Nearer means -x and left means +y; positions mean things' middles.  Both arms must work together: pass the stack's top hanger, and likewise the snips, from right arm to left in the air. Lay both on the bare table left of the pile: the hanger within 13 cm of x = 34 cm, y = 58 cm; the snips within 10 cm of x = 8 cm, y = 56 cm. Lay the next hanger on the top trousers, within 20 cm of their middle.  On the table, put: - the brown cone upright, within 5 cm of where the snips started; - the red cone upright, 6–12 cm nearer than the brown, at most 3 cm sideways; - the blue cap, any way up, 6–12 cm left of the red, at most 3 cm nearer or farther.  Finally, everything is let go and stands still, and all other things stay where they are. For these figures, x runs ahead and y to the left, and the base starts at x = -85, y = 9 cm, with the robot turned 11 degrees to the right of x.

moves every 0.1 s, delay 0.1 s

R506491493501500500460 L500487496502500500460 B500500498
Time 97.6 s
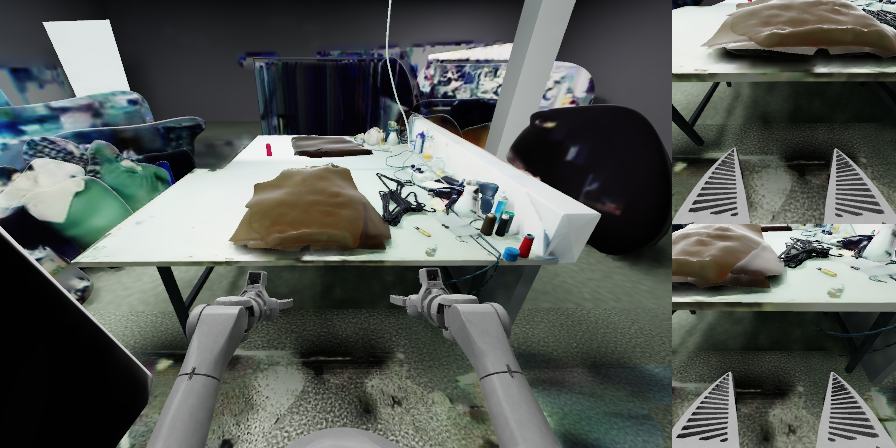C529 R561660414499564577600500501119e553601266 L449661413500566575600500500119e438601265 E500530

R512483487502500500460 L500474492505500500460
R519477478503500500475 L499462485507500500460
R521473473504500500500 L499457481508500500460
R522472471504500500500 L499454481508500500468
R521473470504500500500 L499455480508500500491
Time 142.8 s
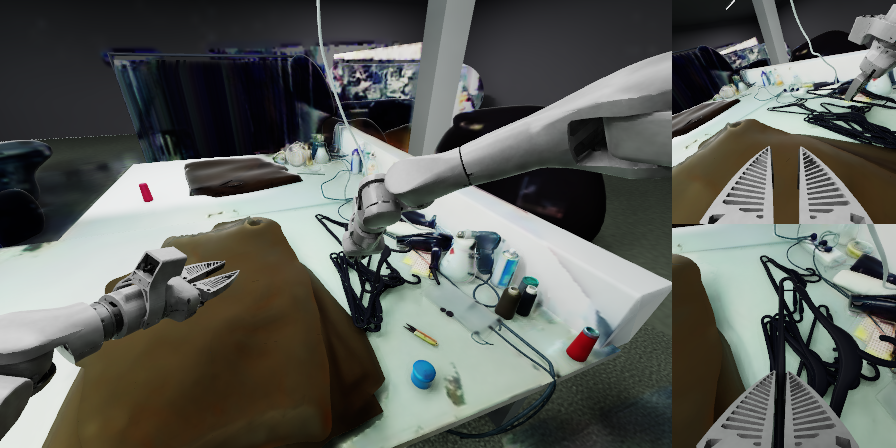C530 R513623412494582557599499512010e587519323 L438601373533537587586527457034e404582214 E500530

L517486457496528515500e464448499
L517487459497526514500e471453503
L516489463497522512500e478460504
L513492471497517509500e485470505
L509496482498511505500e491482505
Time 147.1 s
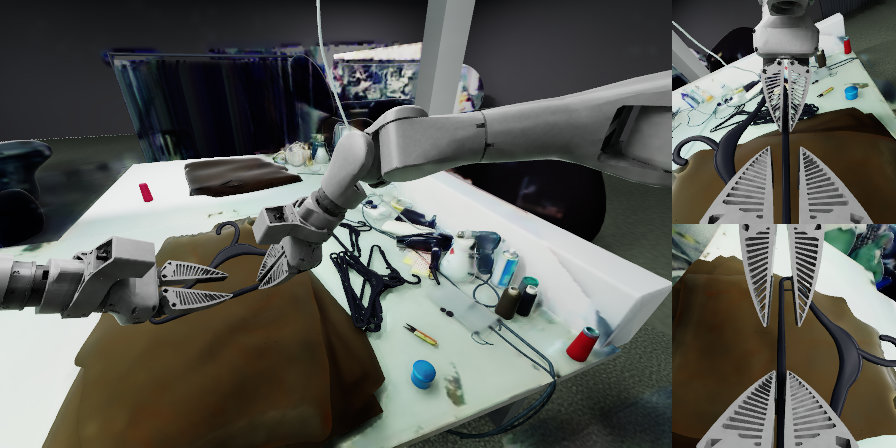C530 R461599359442581513460458582010e589523322 L447592349560556558540541418034e385554214 E500530

hold
hold
hold
L500507504
L500513506
L498514508
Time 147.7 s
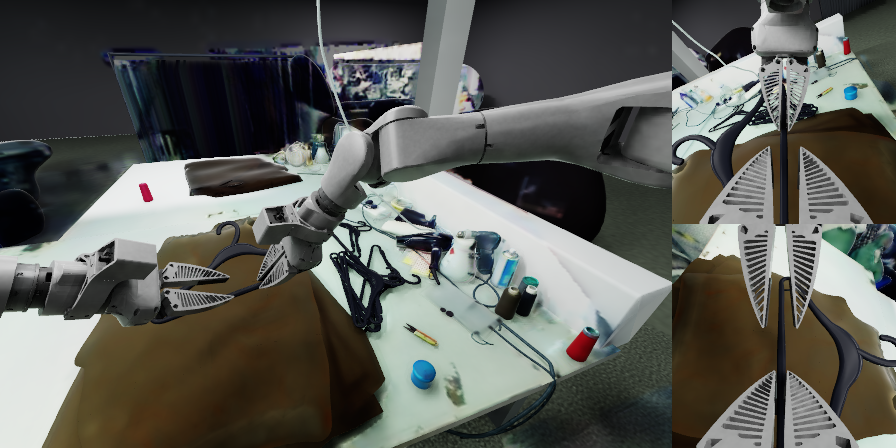C530 R461600359442581513460458581010e589524322 L447593349560555557540541418034e385554215 E500530

L498507506
L498506506
L498507506
L497507505e497496505
L498505505e497496504
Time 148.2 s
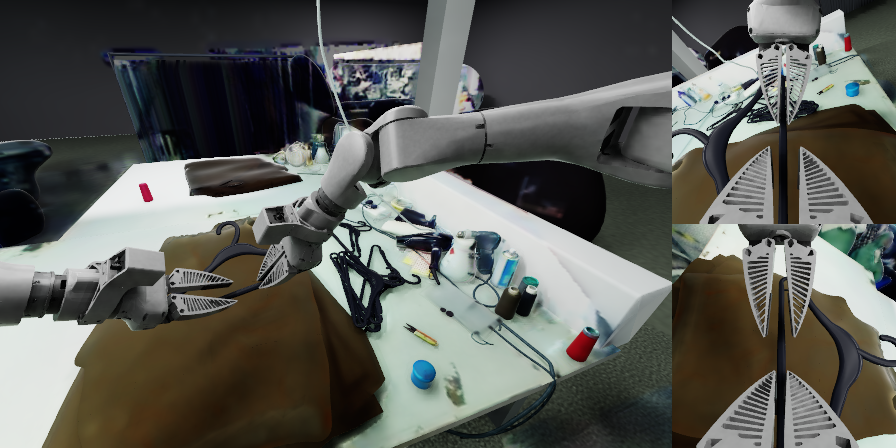C530 R461600359442581513460458581010e589524322 L447599351560555557540541418034e385555217 E500530

L499506502
L500505502
L499505503500500501500
L499505504
L499503504
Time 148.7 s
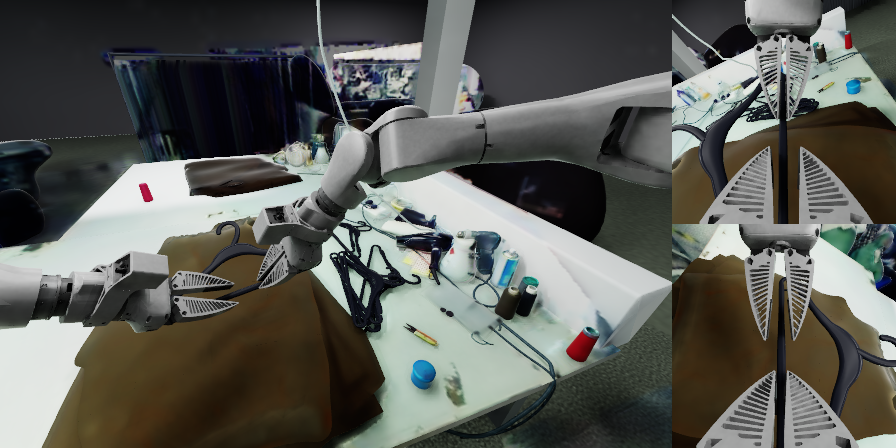C530 R461600359442581513460458581010e589524322 L447601352560556557540541418034e384554218 E500530

L498501503500500501465
L498500502500500501465
L499500501501500501484
L499500501501500500489
L499500501500500500489
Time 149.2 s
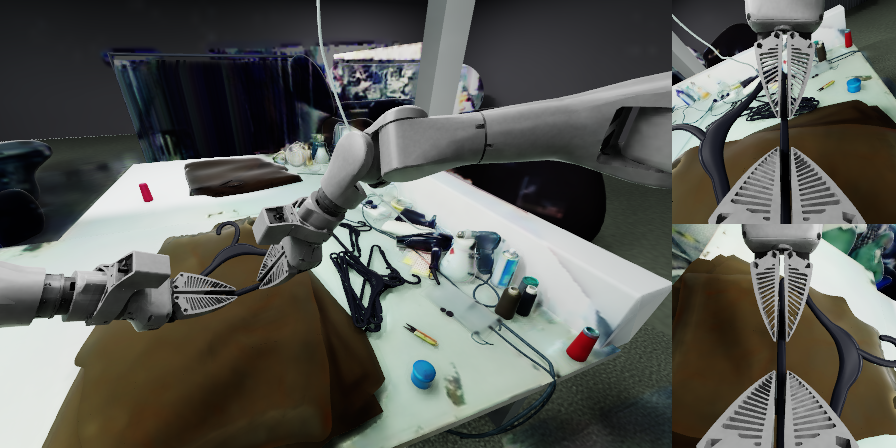C530 R461600359442581513460458581010e589524323 L447602353560556557540541418011e384553219 E500530

L499500500500500500489
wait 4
R500500500500500500514
R500500500500500500514
R500500500500500500513
hold
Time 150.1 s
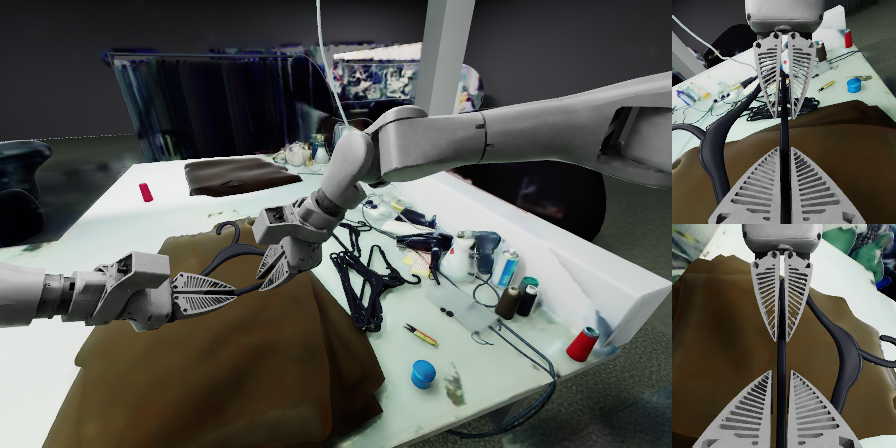C530 R461600359442581513460458581021e589523322 L446602353560556557540541418011e384554219 E500530

hold
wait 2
R506486496
R512472491
R519463492
R523464495
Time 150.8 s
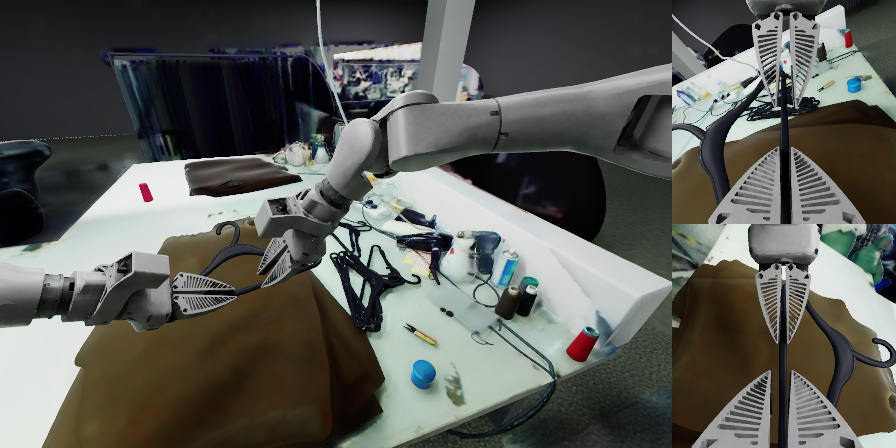C530 R464593356442581513459458581022e591521321 L446602353560556557540541418011e384554219 E500530

R515477499
R506490500
R502498498
R501499498
hold
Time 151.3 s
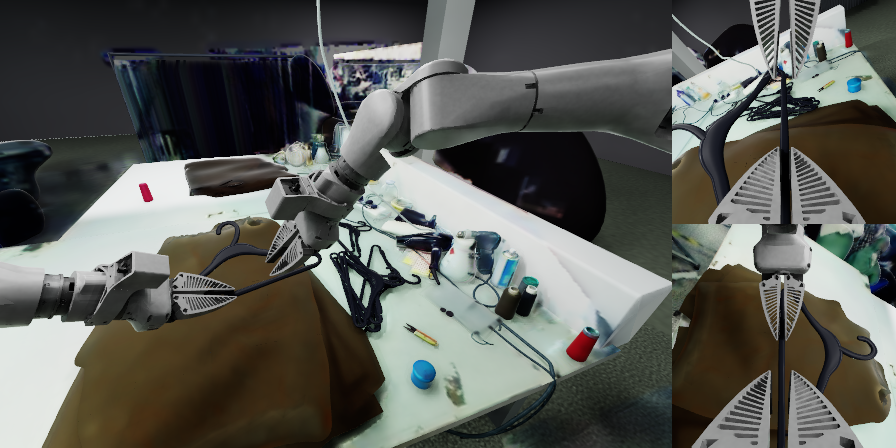C530 R469586356442581513460458581022e596517319 L446602353560556557540541418011e384554219 E500530

hold
L491501505499497500490e500500500
L463505517498489498490e501501498
L424511529496478495490e502503496
L387519533494468492490e503504494
L357527525493460490490e504506492
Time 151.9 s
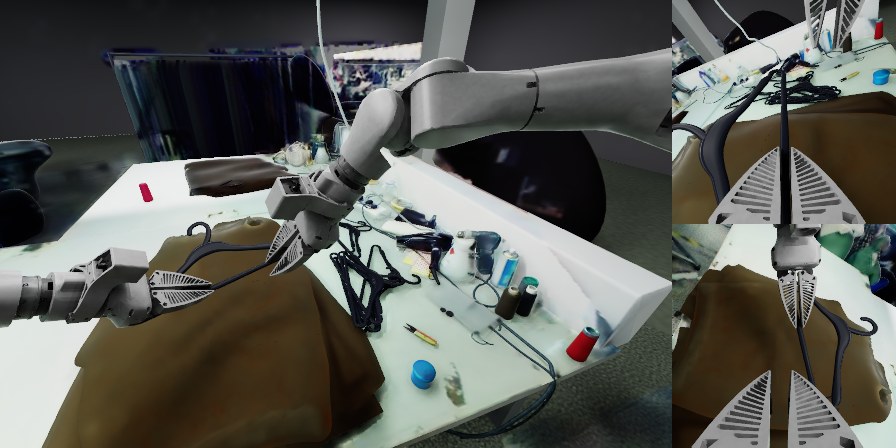C530 R469586356442581513460458581022e596516319 L425605361549556566557537427011e384554218 E500530

L336536506492455489490e505507491
L398526496495472492490e504505494
L397532480494471491490e504505495
L366543459492461488490e505506493
L402535464494471492490e504504495
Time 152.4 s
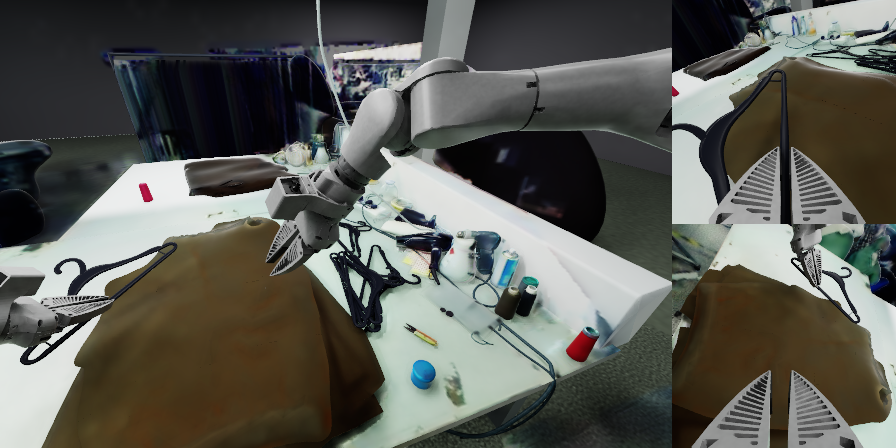C530 R469586356442581513460458581022e596516319 L360619360511559580594520472011e386557214 E500530

L418538452494474491490e504504495
L406548433493468489490e504505494
L405556417492465488490e505506494
L438545430494473489490e504505495
L467529454497484493490e503503497
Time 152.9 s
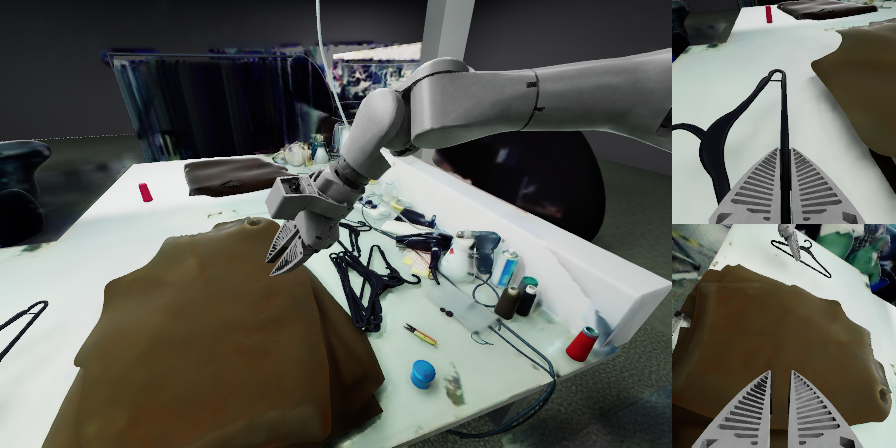C530 R469586356442581513460458581022e596516319 L313641329481569570597504523011e388559212 E500530

L489513482499493496490e501502499
L499503496
hold
hold
L502500501
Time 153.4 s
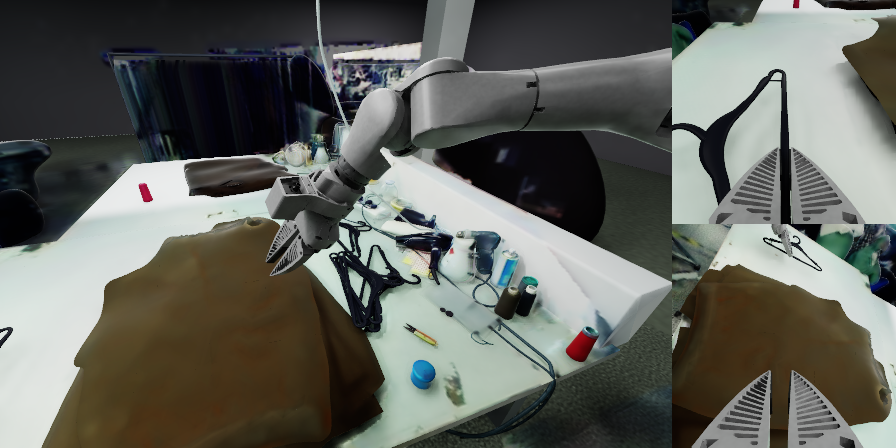C530 R469586356442581513460458581022e596516319 L307646320477571567594500533011e389560211 E500530

L502500501
hold
L501511501
L500522501
L498527500
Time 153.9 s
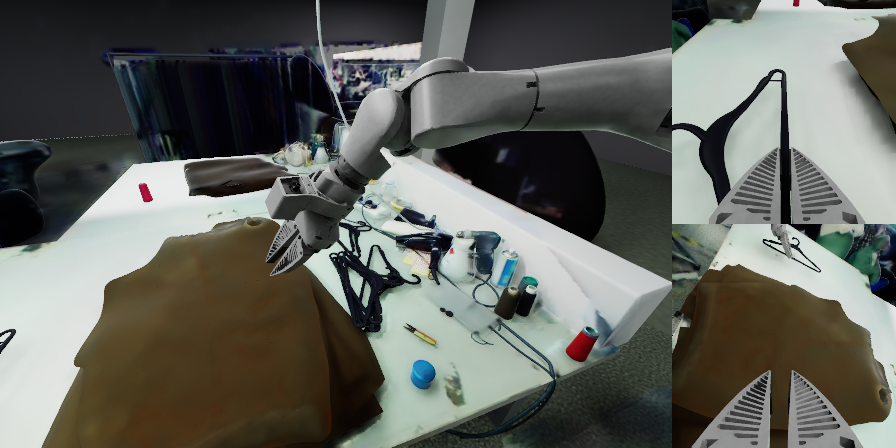C530 R469586356442581513460458581022e596516319 L308648321477571566594499533011e389560211 E500530

L497526500
L499517501
L499508501
L499503501500501501523
L499502499500501501523
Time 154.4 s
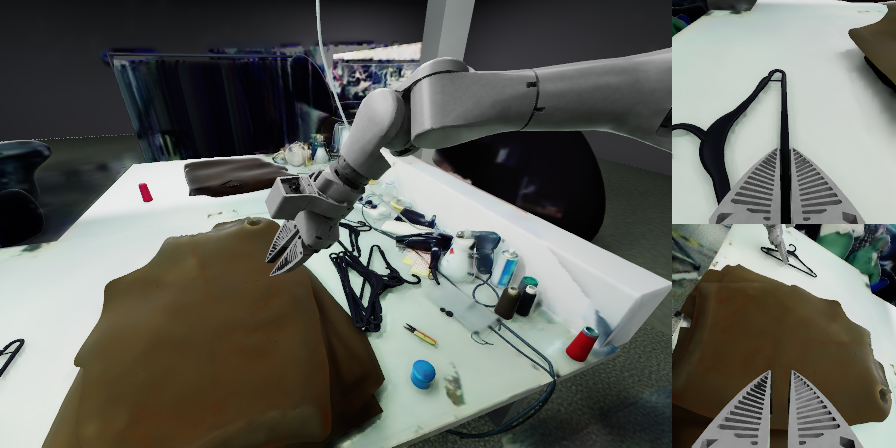C530 R469586356442581513460458581022e596516319 L307658321477571567594498534011e389564215 E500530

L499500500500501501520
hold
hold
hold
hold
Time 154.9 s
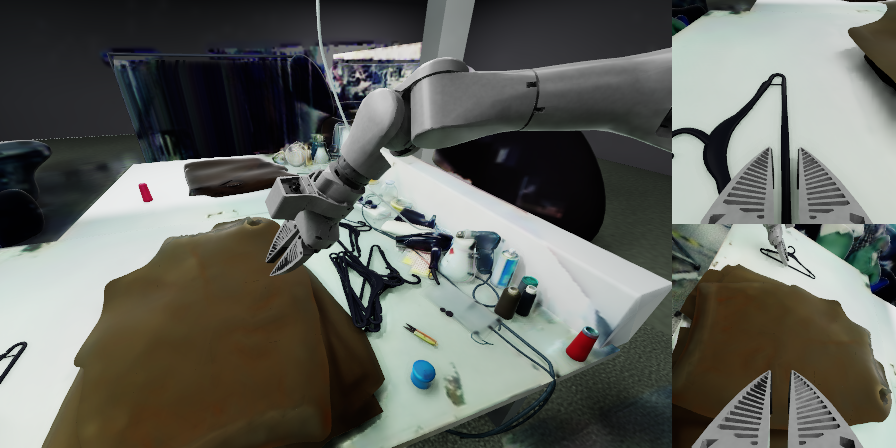C530 R469586356442581513460458581022e596516319 L307658321477571567594499533032e389563215 E500530

L501480501
L503459501
L514453505
L525459507
L530462509
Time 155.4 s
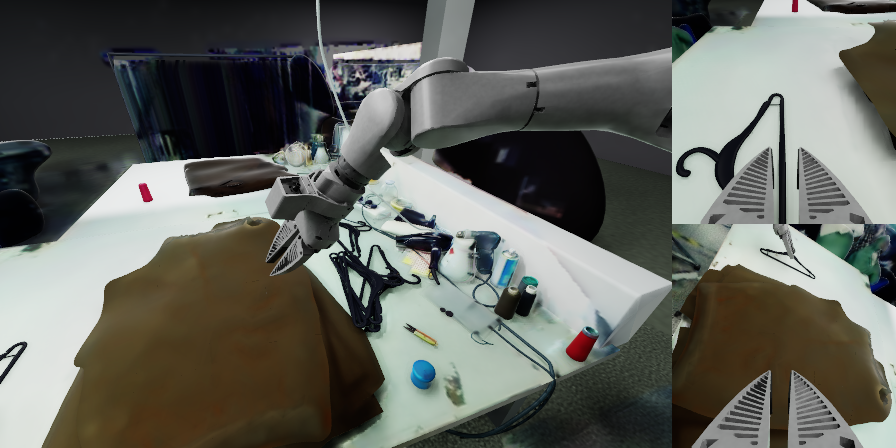C530 R469586356442581513460458581022e596516319 L308644323476570567594500533032e389560211 E500530

L531462510
L531462511
L531461511
L520478506
L510494502
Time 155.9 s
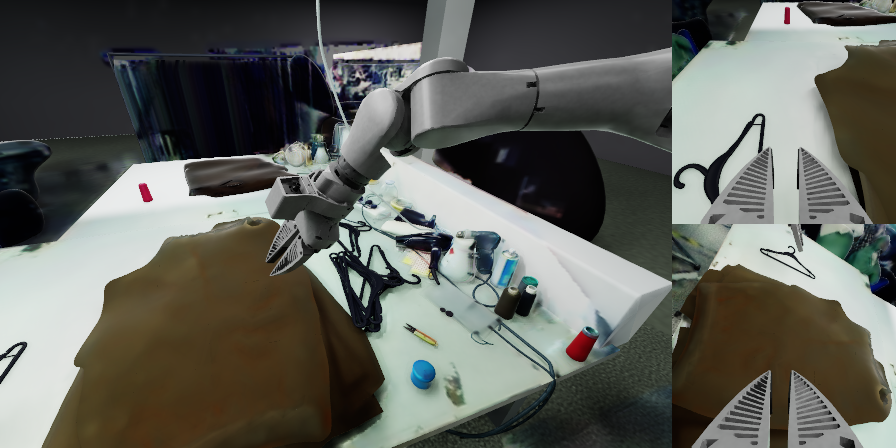C530 R469586356442581513460458581022e596516319 L321624329477570567594500533032e391558205 E500530

L503501499
L503501499
L503501499
L503501499
hold
hold
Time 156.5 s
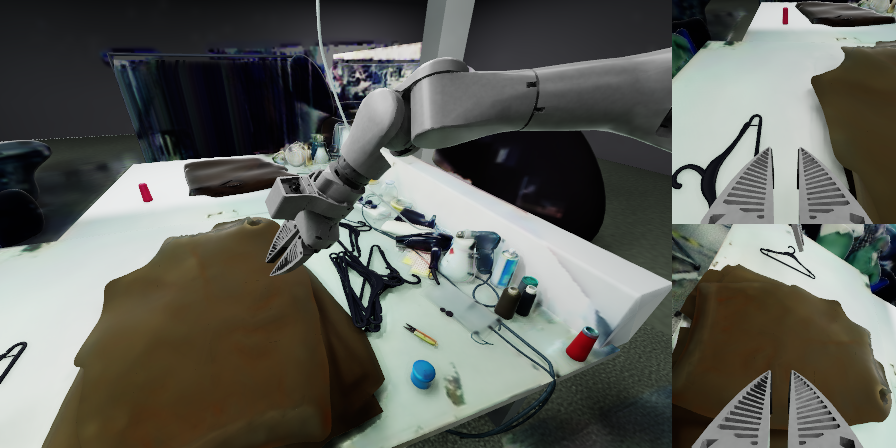C530 R469586356442581513460458581022e596516319 L323622329477571567595500533032e391558205 E500530

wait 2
R498500500e500500500
R494502498498501502500e499501500
R488504495496502504500e499503501
R483507493494503506500e497504501
R478509491492504508500e496506502
R474509492490506510500e495507503
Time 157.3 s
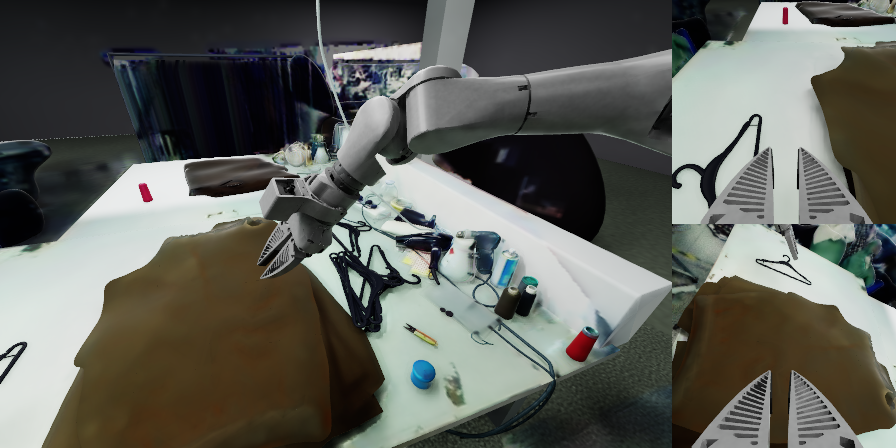C530 R463587353438578510465461585022e595517319 L323622329477571567595499533032e391558205 E500530

R472509495488508511500e493508504
R471508500487511511500e492508504
R471508507487514512500e491509504
R473510515487517512500e491510504
R478513525487520511500e490510504
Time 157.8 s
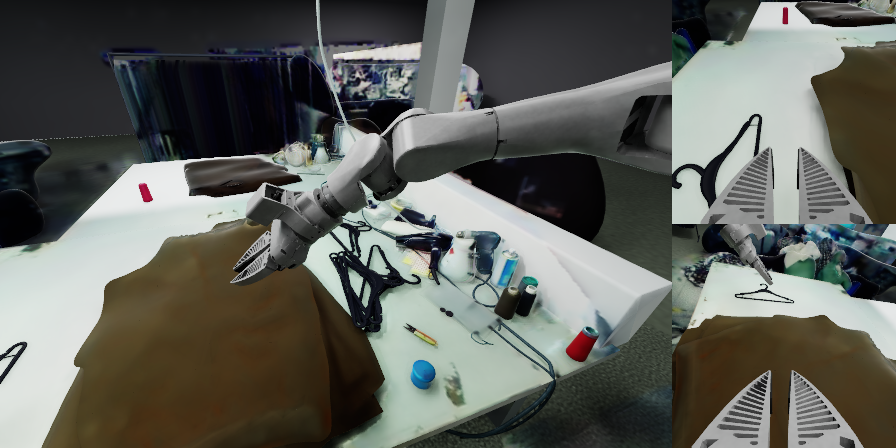C530 R450590354425566508490476597022e592520321 L323622329477571567595499533032e391558205 E500530

R485517535487523510500e489510504
R493522543487527508500e489511504
R504528550487529506500e489511504
R516536554488531504500e490511503
R529543557489532501500e490511503
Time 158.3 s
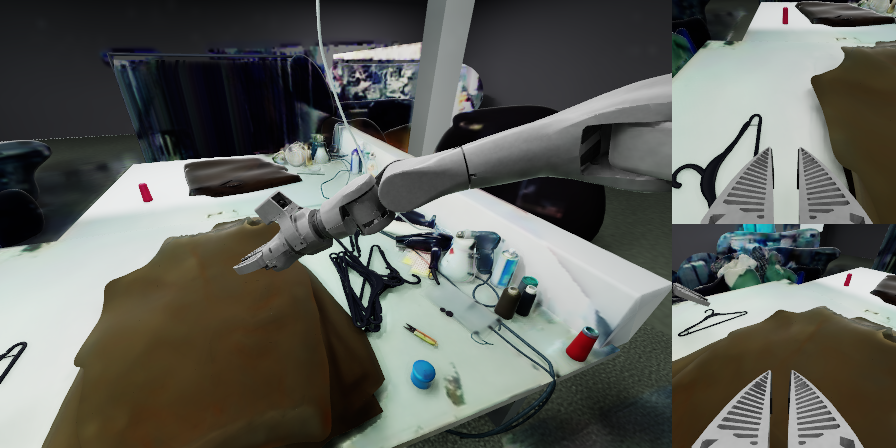C530 R446600374425559529537501593022e588525323 L323622329477571567595499533032e391558205 E500530

R540548554489533499500e490510503
R552552550490533497500e490510503
R560552543491532495500e491509502
R566551535491531493500e491509502
R569549526492529492500e491509502
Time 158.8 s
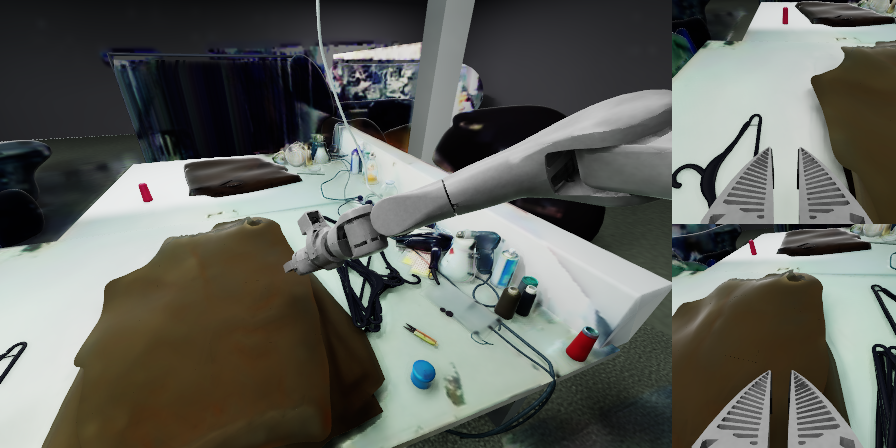C530 R471624400453570554582512555022e583529324 L323622329477571567595499533032e391558205 E500530

R568545517493526491500e493508501
R564539509494523492500e493507501
R557532503495520492500e495506501
R548525500496516493500e495506500
R535519498497512495500e496504500
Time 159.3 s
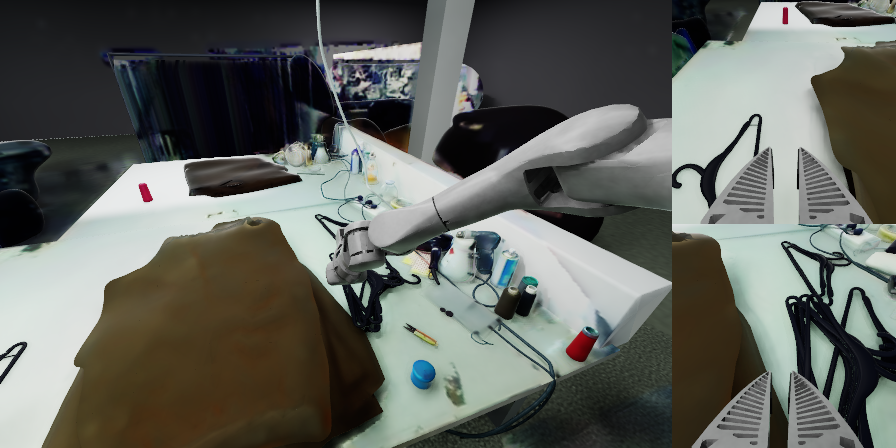C530 R500642407486580559598504518022e581531325 L323622329477571567595499533032e391558205 E500530

R522512498498507497500e498503500
R509506499499503499500e499502500
R504504499
R503504499
R503504498
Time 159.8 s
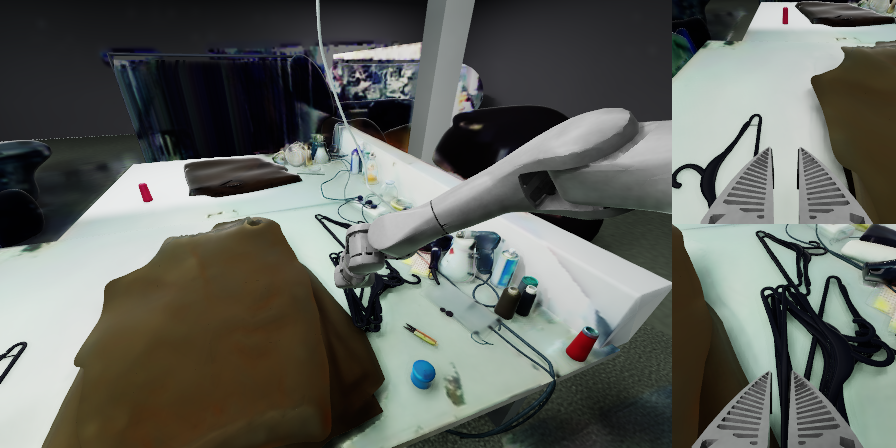C530 R509646407495582557600500508022e580532325 L323622329477571567595499533032e391558205 E500530

R503504498
R502502499
hold
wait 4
R501502500
R501504499
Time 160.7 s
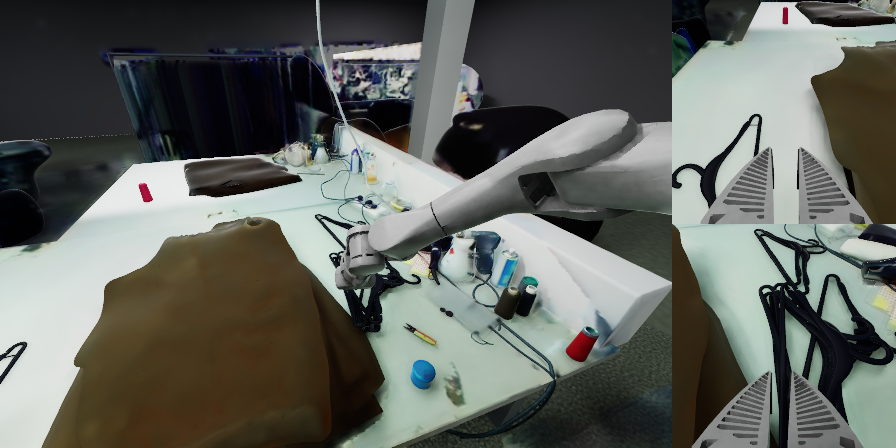C530 R510647406496582557600500507022e580533325 L323622329477571567595499533032e391558205 E500530

R500505499
R499502500
R499502501e495496502
R499503501e494495502
R498499504
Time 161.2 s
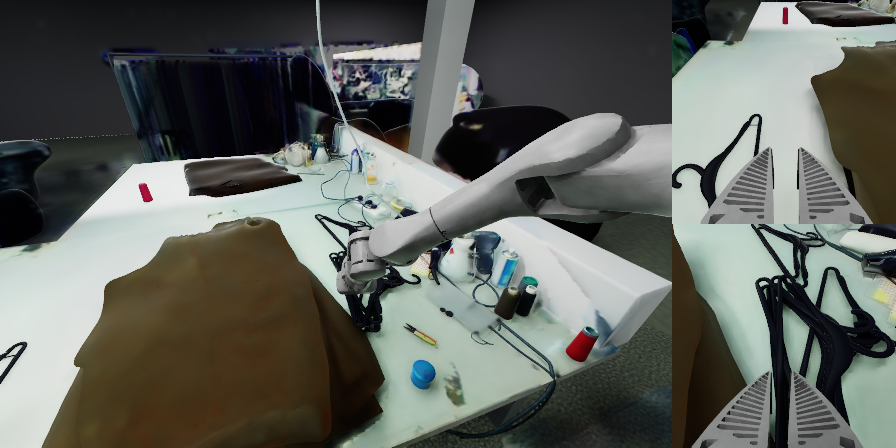C530 R511650405496583556600500507022e579533325 L323622329477571567595499533032e391558205 E500530

R497497504
R499499503
R499501502
R499503502
R498503501
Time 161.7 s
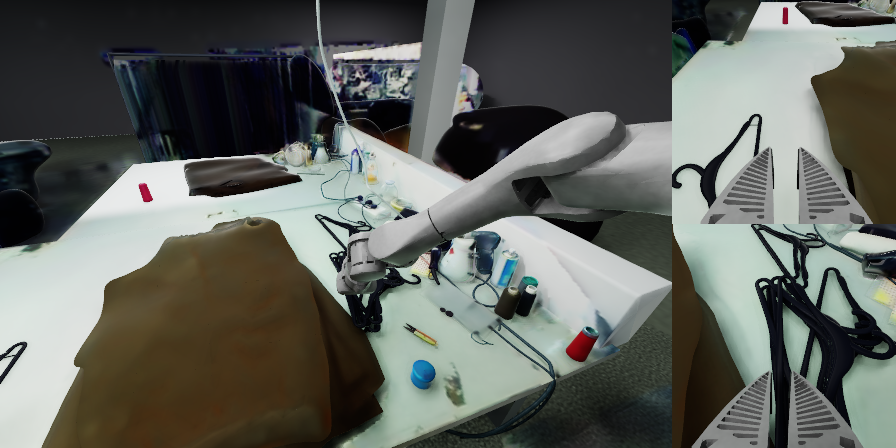C530 R511651406496582557600500507022e578533325 L323622329477571567595499533032e391558205 E500530

R498503501
R498503501e494498501
R498503501e494498501
R498500502
R500500500
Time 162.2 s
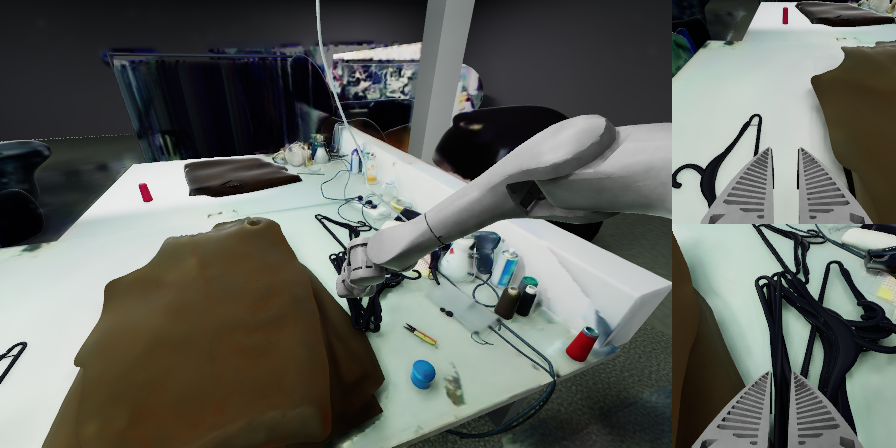C530 R510653406496582557600500507022e577533325 L323622329477571567595499533032e391558205 E500530

R500500500
R500499500
R499498500
R499497500
R499496500
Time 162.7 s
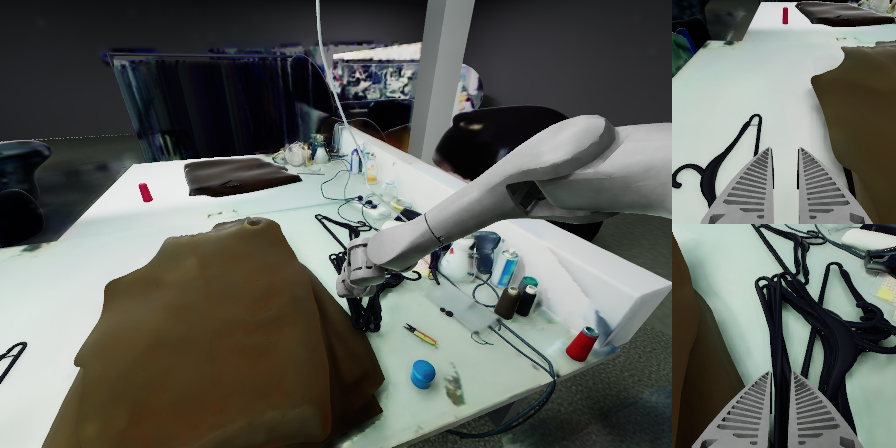C530 R510653406496582557600500507022e577533325 L323622329477571567595499533033e391558205 E500530

R499497501
R500497501
R499486501
R499474501
R498477503
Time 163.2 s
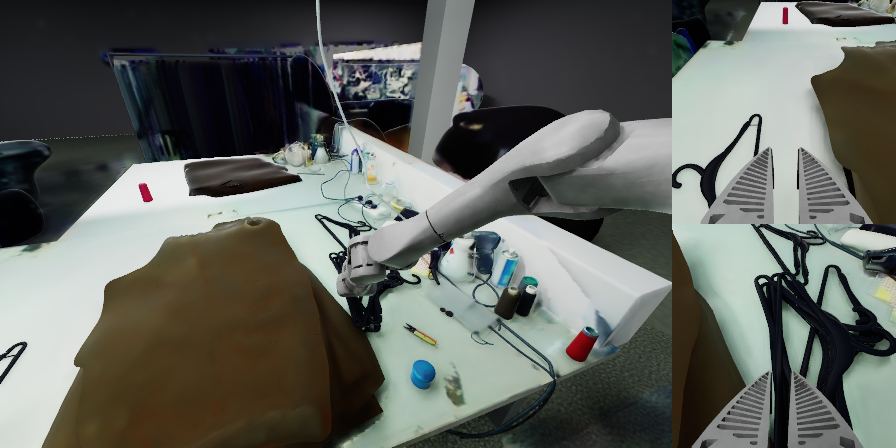C530 R511652405496582557600500507022e577532325 L323622329477571567595499533033e391558205 E500530

R498488503
R499496501
R498496501
R498496502
R498496502
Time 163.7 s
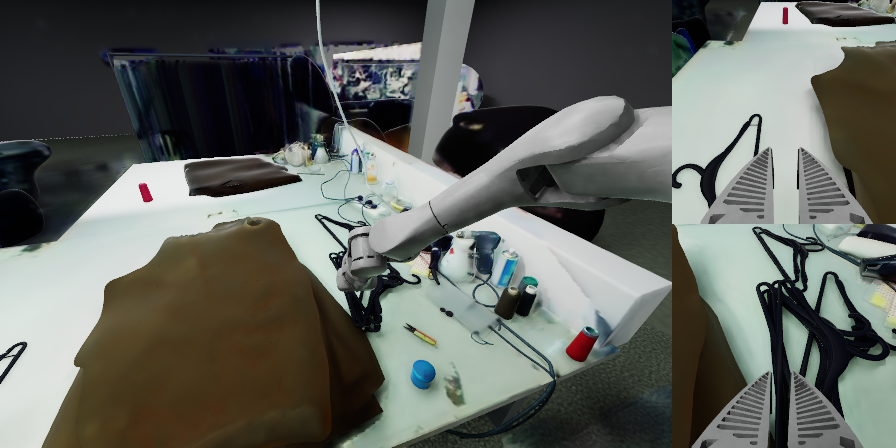C530 R511647405496582557600500507022e579529325 L323622329477571567595499533033e391558205 E500530

R499497501
R499498501
hold
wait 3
R500502501
R500504501
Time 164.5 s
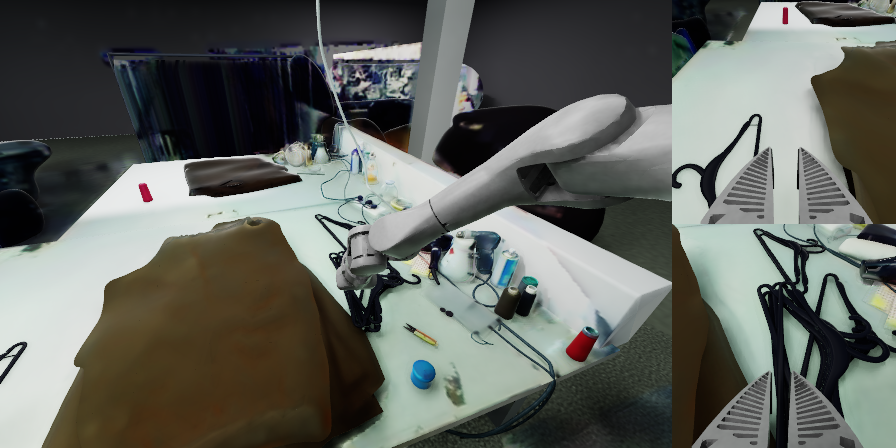C530 R510646406496582557600500507022e579528325 L323622329477571567595499533033e391558205 E500530

R499506500
R499506498
R499506498
R499507499
R500508499
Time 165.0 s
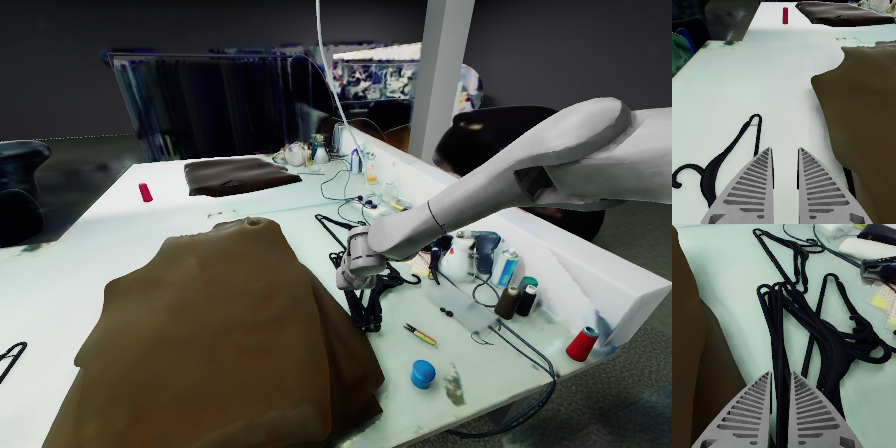C530 R510647406496582557600500507022e578529325 L323622329477571567595499533033e391558205 E500530

R500506499e495499501
R500506499e494499501
R499504502
R500505502
R502505500
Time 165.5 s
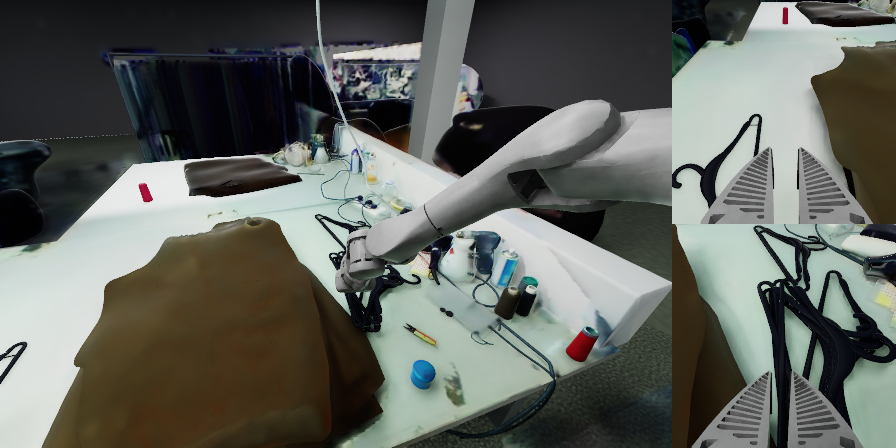C530 R510649407496582557600500507022e576529326 L323622329477571567595499533033e391558205 E500530

R501507499
R501507499
R501509499
R501507499
R501504499
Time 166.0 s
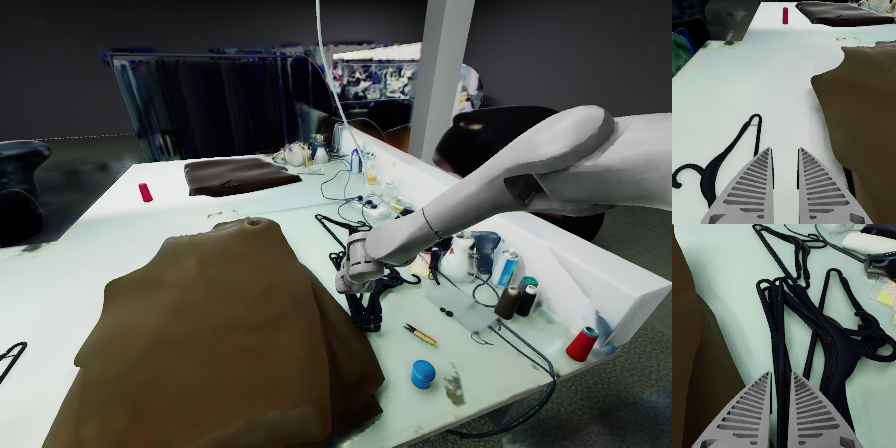C530 R510651407496582557600500507022e576531326 L323622329477571567595499533033e391558205 E500530

R501503499
R501503499
R501503499
R501503499
hold
hold
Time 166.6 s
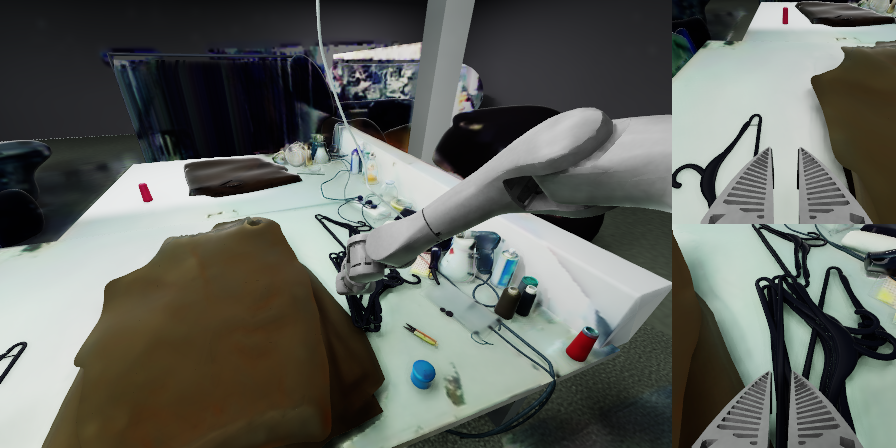C530 R510652407496582557600500507022e576531326 L323622329477571567595499533033e391558205 E500530

hold
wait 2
R500500500500500499478
R500500500500501499478
R501500500500501499491
R500500499500500500491
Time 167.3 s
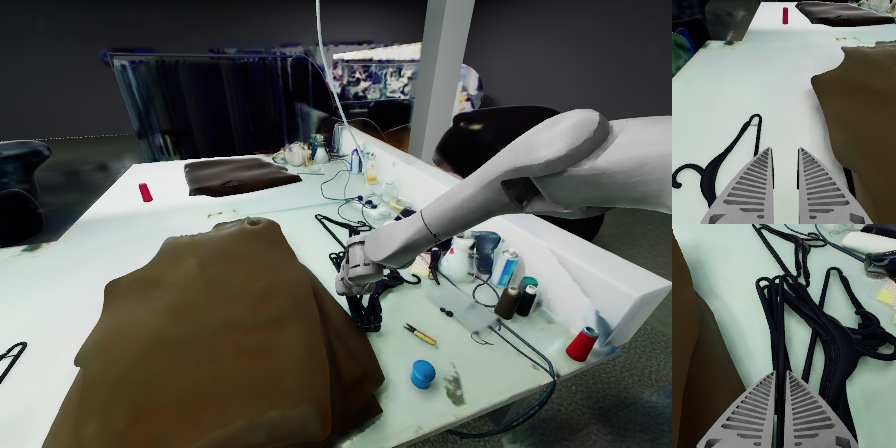C530 R510652407497582557600499507010e575531326 L323622329477571567595499533033e391558205 E500530

R500499500500500500491
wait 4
R500486500
R500472500
R499454502
R500445502
R500441503
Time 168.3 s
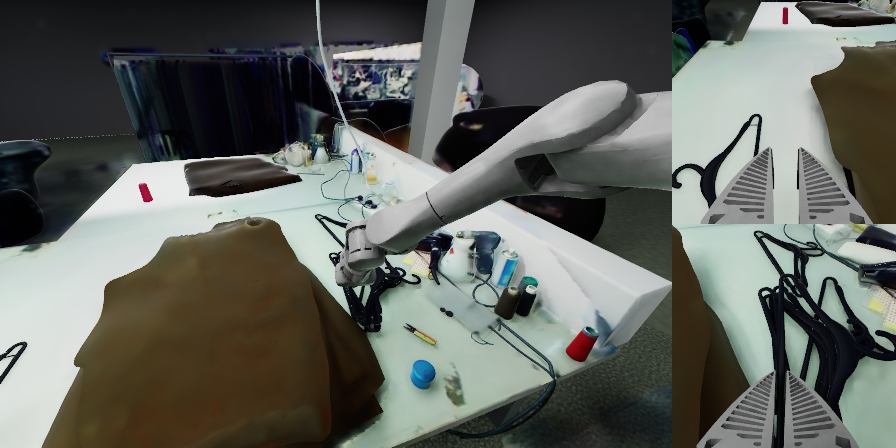C530 R510641406497582557600499507010e577524325 L323622329477571567595499533033e391558205 E500530

R501442503
R500449503
R500456503
R501475502
R501490501
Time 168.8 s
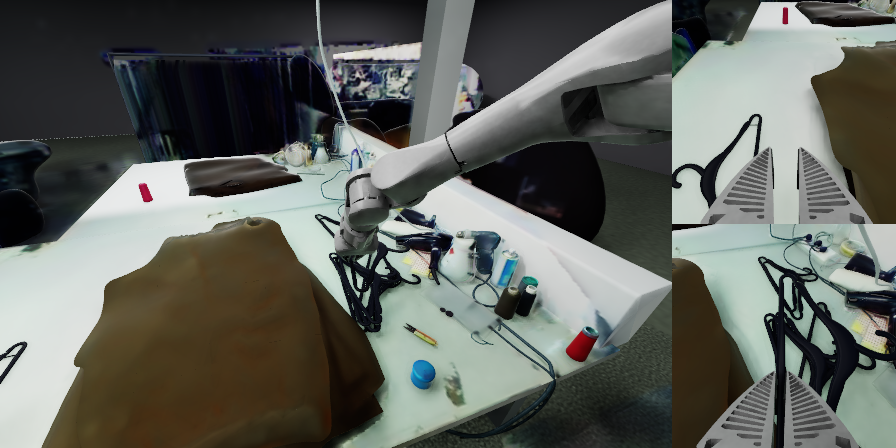C530 R510619406497582557600499507010e581510323 L323622329477571567595499533033e391558205 E500530

R501498499
hold
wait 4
R491500499500497500491e498501501
R466500495502489500491e491504503
R432501487503478501491e482508506
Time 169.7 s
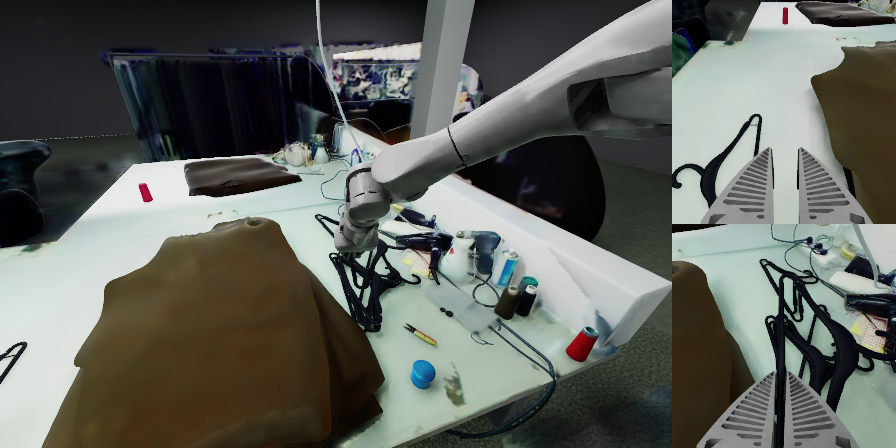C530 R507616406495582558599499510010e580509323 L323622329477571567595499533033e391558205 E500530

R405506471503468500491e474512507
R390509453504461499491e468515508
R385512434504457499491e465518507
R390514420503457498491e463519505
R403515413502459497491e462520503
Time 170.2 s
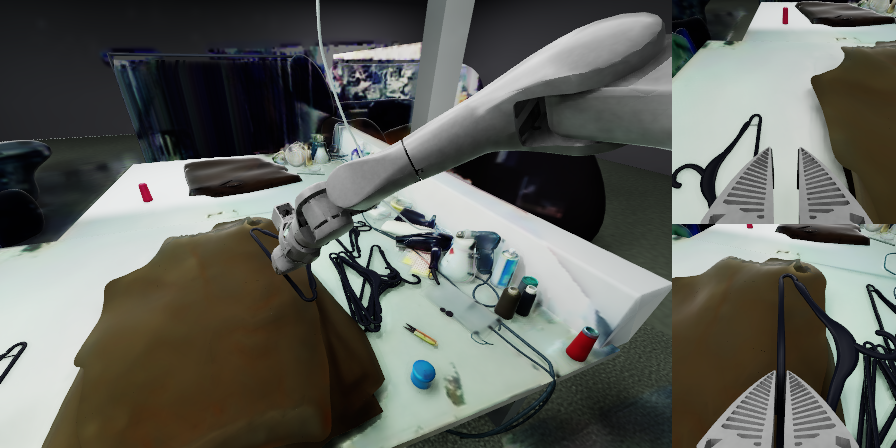C530 R458617386461577550575496565010e567514326 L324622329477571567595499533033e391558205 E500530

R420514413502462497491e465519500
R440513421502468497491e471517499
R458511438502476498491e477514498
R475508461501486499491e485509498
R490504483501494499491e493505499
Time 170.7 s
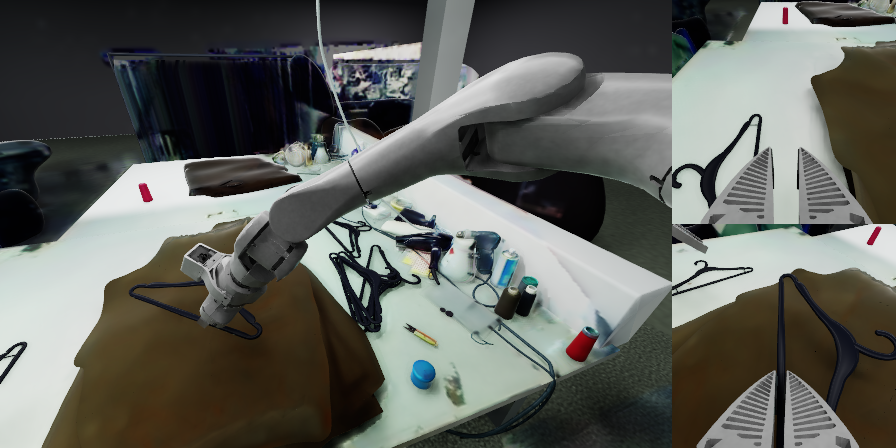C530 R427621350443577527531490595010e553521326 L324622329477571567595499533033e391558205 E500530

R496501495
R499501498
hold
hold
hold
R499507500
